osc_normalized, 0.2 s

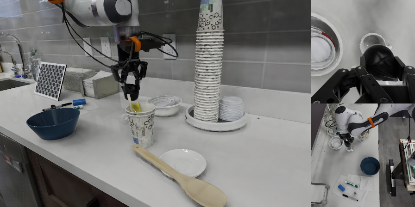R 683 -39 141, 0 1 -100, -94 34 1, 48. Camera 133 -573 341, 75 58 -33, 59 -80 -6

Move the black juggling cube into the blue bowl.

[-0.058, 0.055, -0.001, -0.008, -0.004, -0.073, 0.83]
